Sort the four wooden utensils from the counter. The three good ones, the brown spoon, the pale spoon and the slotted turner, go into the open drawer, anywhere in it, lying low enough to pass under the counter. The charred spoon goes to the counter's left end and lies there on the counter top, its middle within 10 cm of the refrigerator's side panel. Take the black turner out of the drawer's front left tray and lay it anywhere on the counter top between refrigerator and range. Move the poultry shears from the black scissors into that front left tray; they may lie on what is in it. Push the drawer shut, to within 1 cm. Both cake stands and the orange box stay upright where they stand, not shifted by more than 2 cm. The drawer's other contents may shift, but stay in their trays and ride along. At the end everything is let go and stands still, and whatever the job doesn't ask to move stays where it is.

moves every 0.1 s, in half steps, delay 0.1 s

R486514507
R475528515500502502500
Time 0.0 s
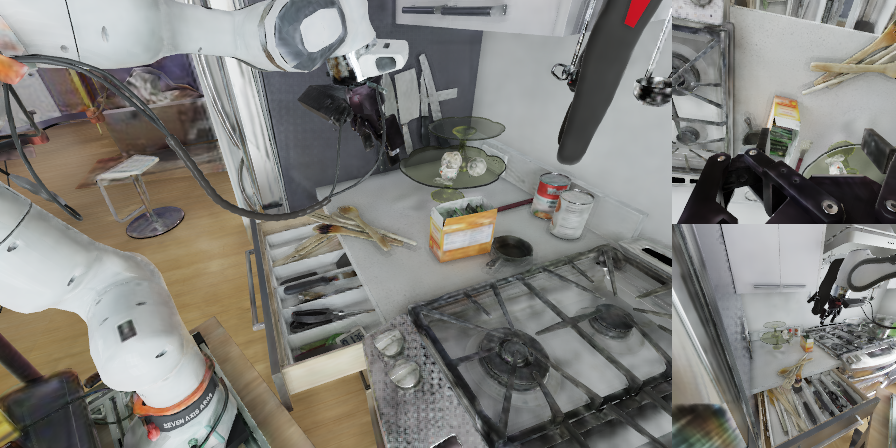C534 R520572408525596512456500590086e407510328

R443558531498504504491
R420584546498508504491
R393610561498510506485
R377624566498512506492
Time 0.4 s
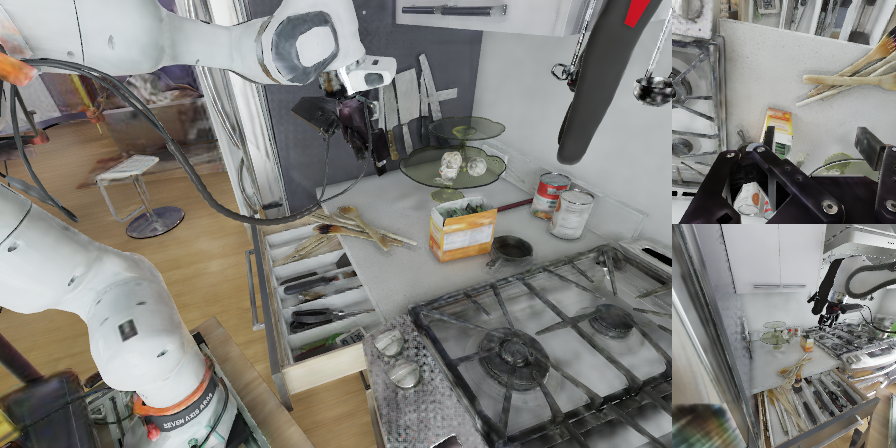C534 R513581413522597509457501590076e407510329

R369630566500512506486
R369632564500512506492
R371632564500514508486
R373634566500514508492
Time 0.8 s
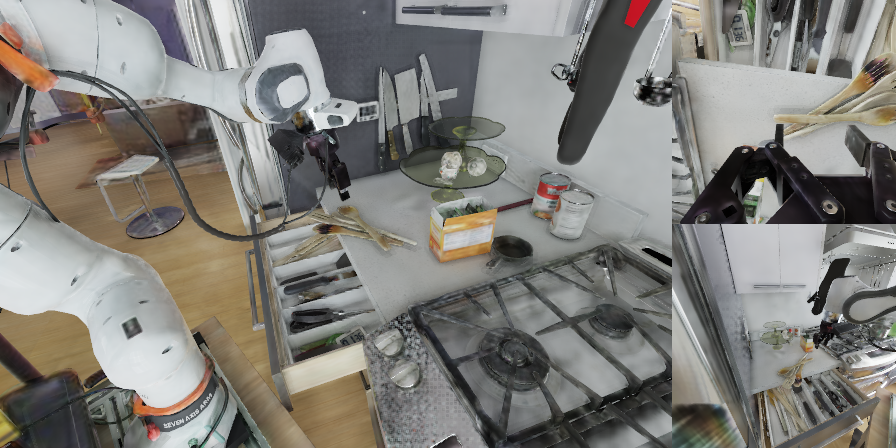C534 R493600424519598506461502592060e405510331

R375634568500514508486
R375636570500514510492
R379638570500514510492
R385642569500514510500
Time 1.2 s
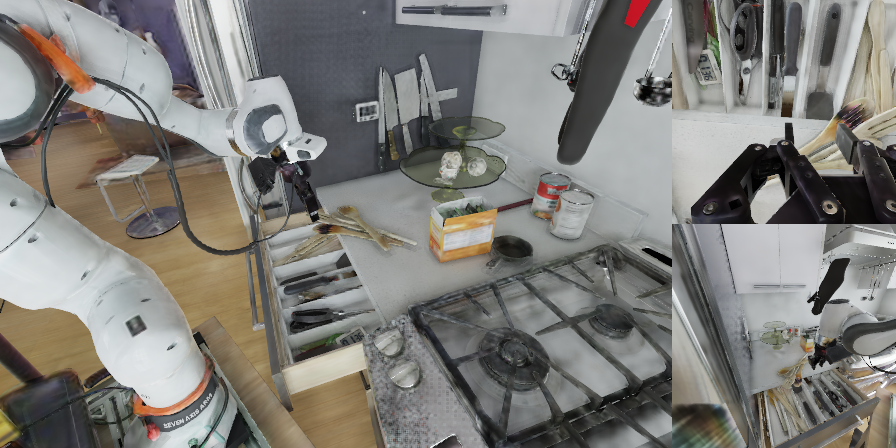C534 R476618433516599504465502594044e407510335

R407650558500512510500
R428656547500510508500
R457646532500506504500
R477634523500506504500
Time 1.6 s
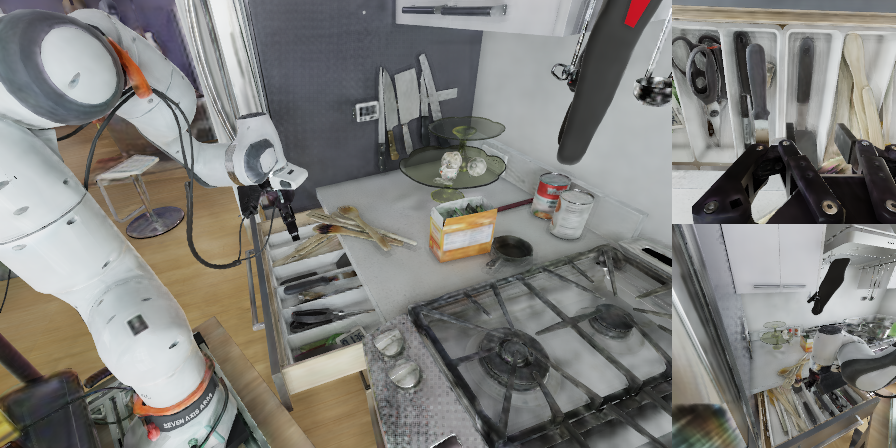C534 R459639441511599503469501595042e416510347

R491602514
R499574512
R506540510
R511516512
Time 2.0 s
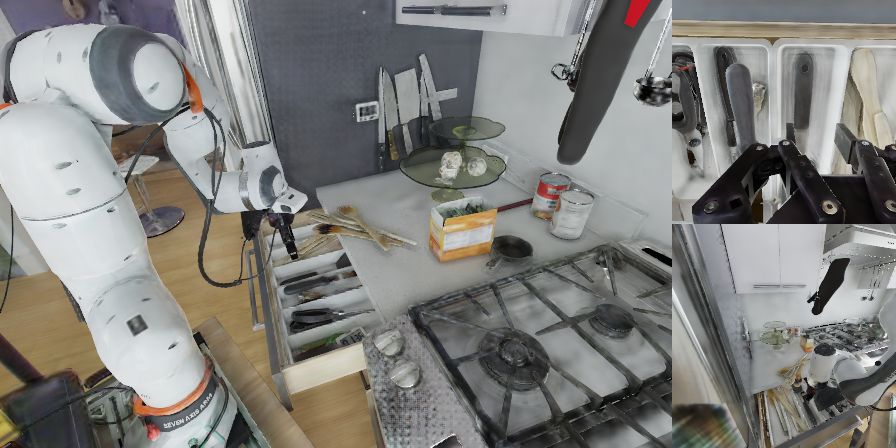C534 R455658443509600501471501596042e428514359

R513502511
R513496511
R512496509
R510498508
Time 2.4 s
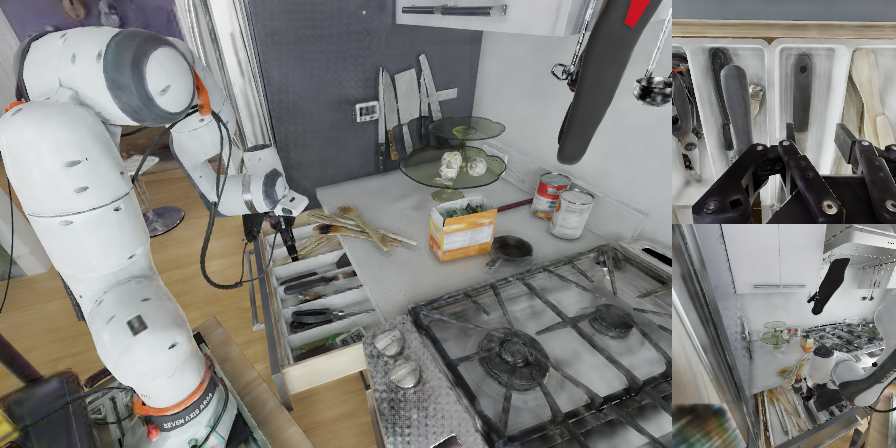C534 R455660443509600502471501596042e430515360

R508498506
R506500502
hold
hold
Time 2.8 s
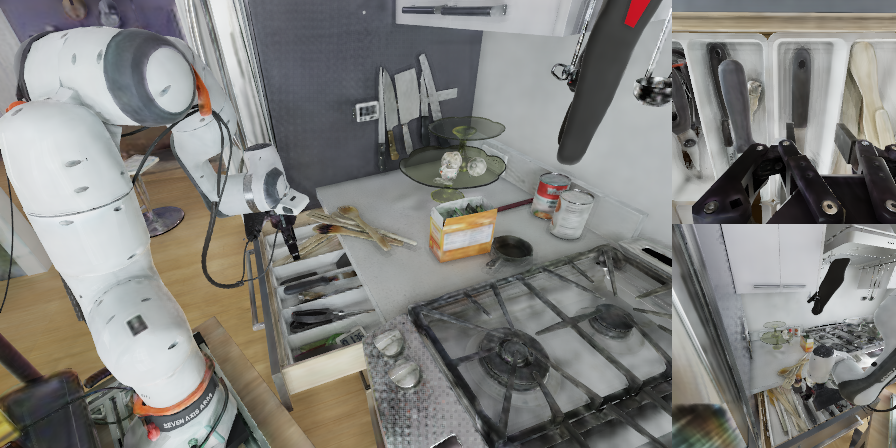C534 R456659444510599502472501596042e430515360

hold
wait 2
R502520500502498496500
R504538500502498492500
R506574498504498490500
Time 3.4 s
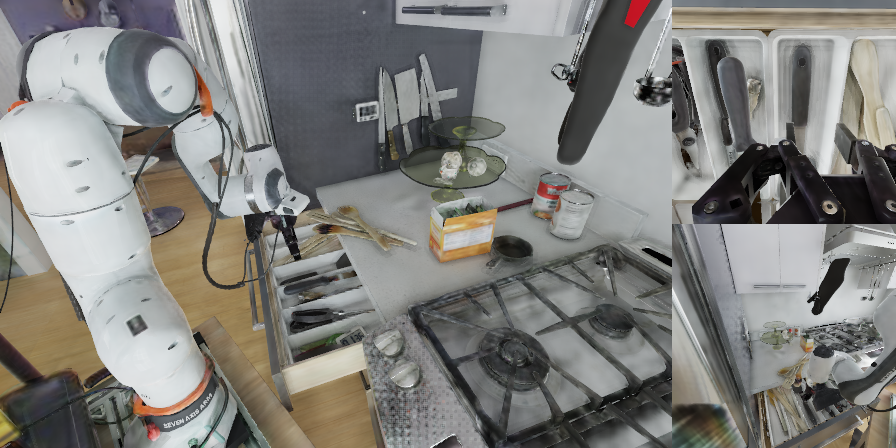C534 R457660444512599503471500596042e431515361

R504604496504498490500
R502616498
R504618504
R507598512
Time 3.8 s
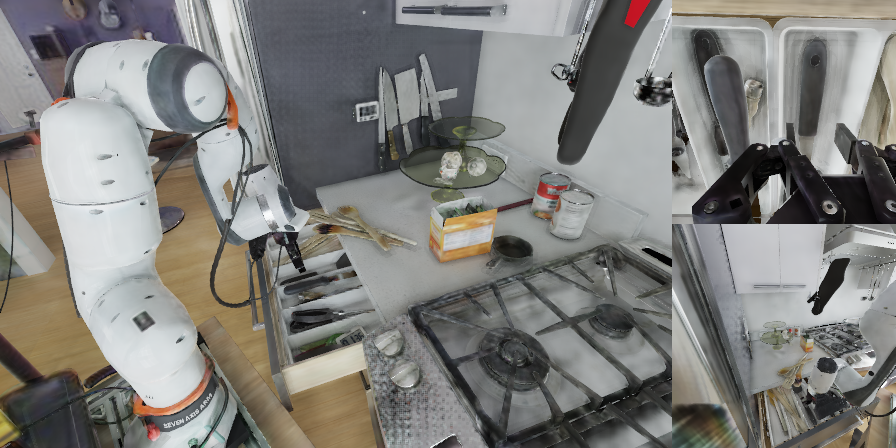C534 R459673442517598505470500595042e438520369

R509578518
R507556512
R504536508
R502518506
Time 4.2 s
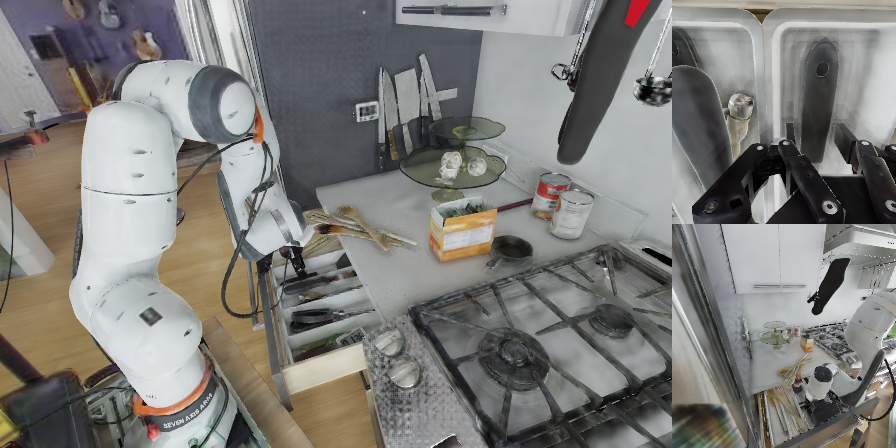C534 R460684444516599505470500595042e444527378

R502508502
R500506498498500498460
R500504496498500500460
R500504496498500500461
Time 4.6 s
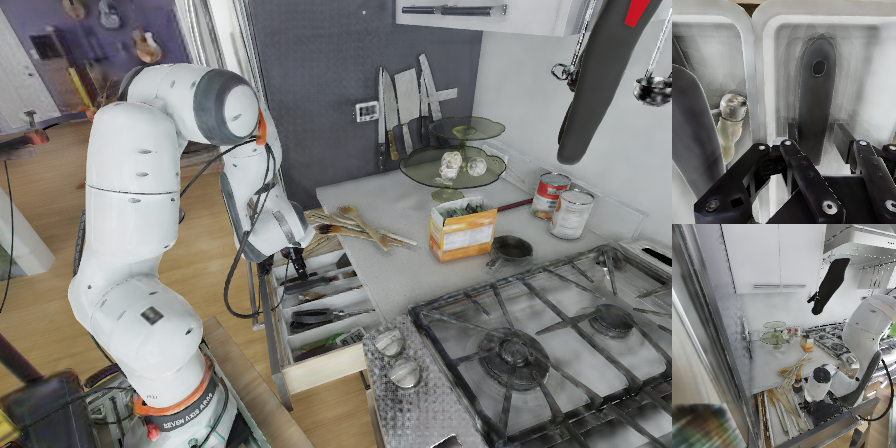C534 R460686445516598505470500595040e444529379

R498504498498500500470
R496504498498500500473
R496504498498500500473
R496504498498500500473
R496504498
R496504498
R496504498
R496504498
R496492498496500506490
R494478498494500510490
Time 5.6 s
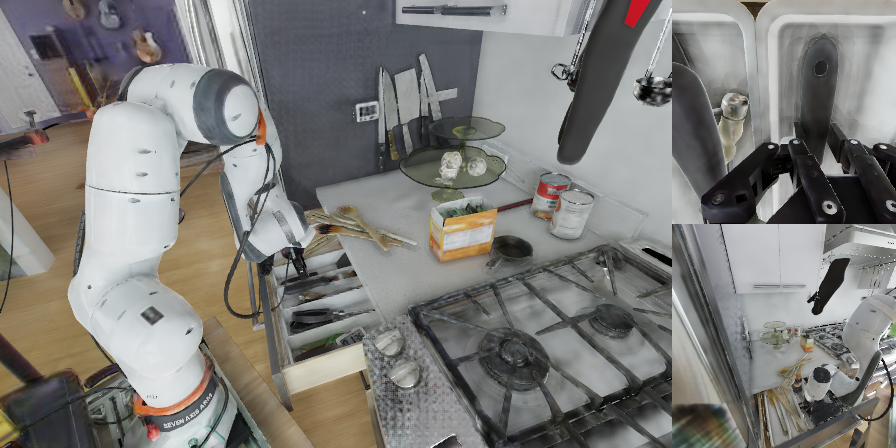C534 R461686445517598505471500596027e445529379

R492452496491500522490
R492428492489498529490
R495402488488496537490
R499386482486494539490
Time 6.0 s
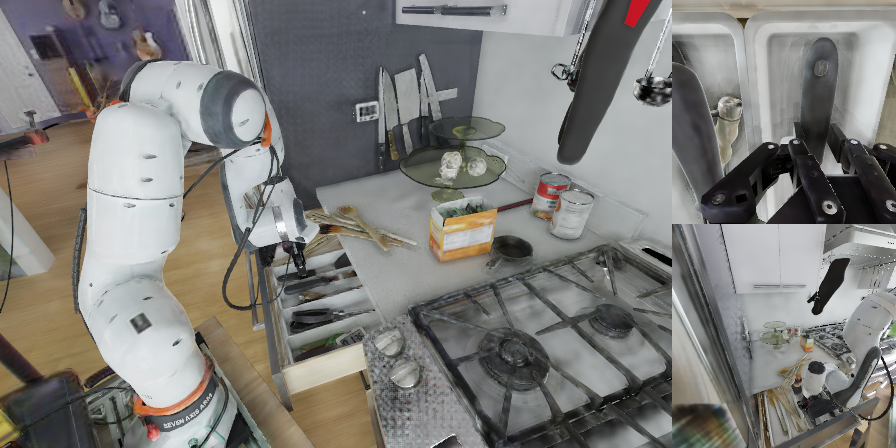C534 R459683446507600503473499596027e447528376

R497390480486492537490
R493400482488492535490
R487424485489492529490
R485440487491492522490
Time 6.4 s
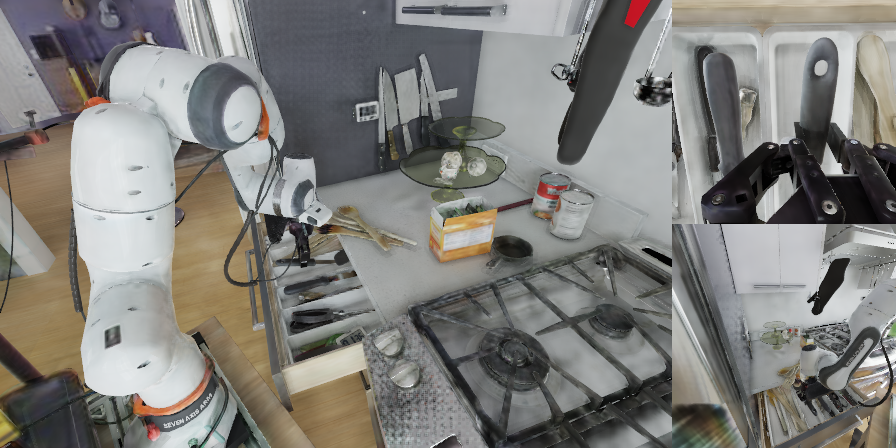C534 R460668445487599497474500596027e449523365

R485460489495492516490
R486472491496494510490
R486478491498494506490
R486480491498496506490
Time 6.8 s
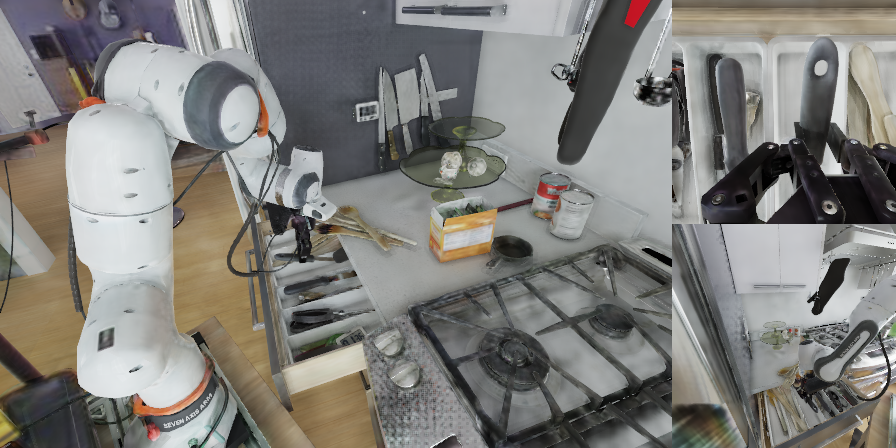C534 R460665445481598495473500596027e449522363

R488480491498496506490
R490480490498496506490
R494482490
R498484494
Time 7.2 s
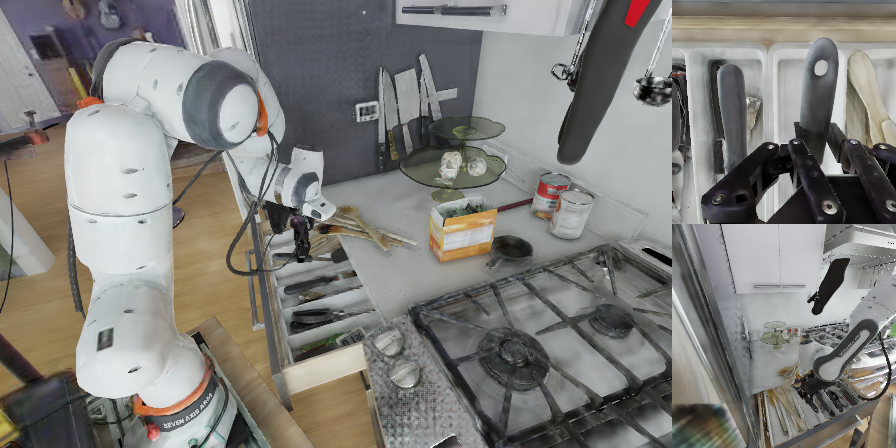C534 R458664444479597494472500596027e449521363

R500490496
R500496496
hold
R500504498
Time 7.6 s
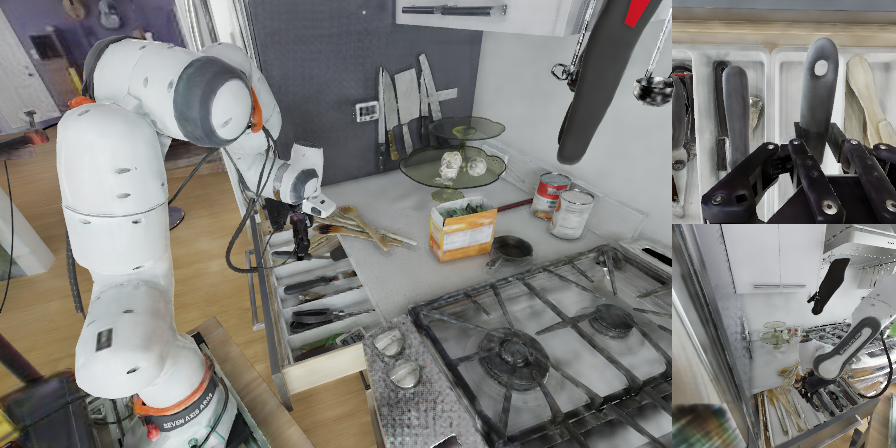C534 R458662444478597494471500596027e447520362

R500504498
R498504498
R498504498
hold
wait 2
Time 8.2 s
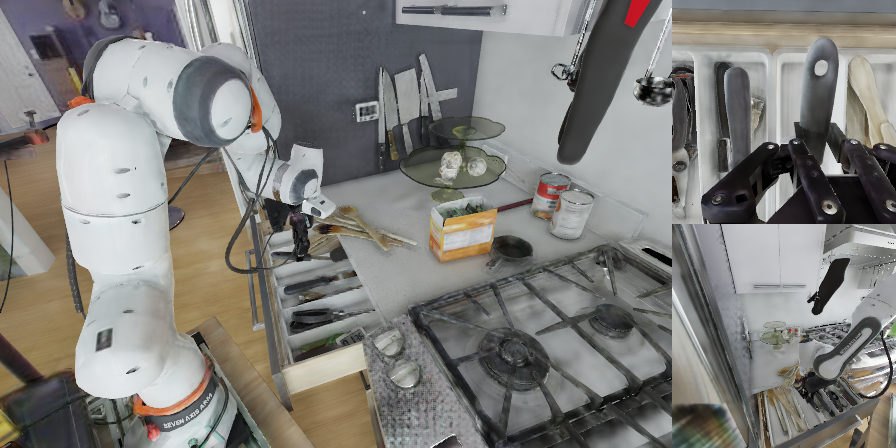C534 R458662444478597493471500596027e447520362

hold
R484498495
R467494488
R435486475
R412478464
R403468446502498494490
